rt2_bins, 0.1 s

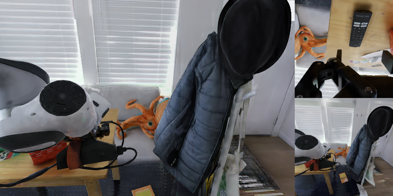R 506 -230 110, 65 18 -74, -30 95 -3, 70. Camera 20 -445 482, 92 3 -40, 5 -100 2

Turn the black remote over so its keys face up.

0 128 128 128 128 128 128 51
